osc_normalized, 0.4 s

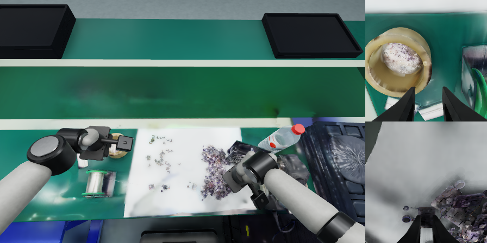R 447 -198 11, 0 0 -100, -55 83 0, 11. L 537 247 101, 0 0 -100, -100 7 0, 26. Camera 377 3 666, 43 -3 -90, -2 -100 2

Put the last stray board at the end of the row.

[0.021, -0.002, 0.064, 0.000, 0.000, 0.000, 0.86, 0.000, 0.000, 0.000, 0.000, 0.000, 0.000, 0.44]
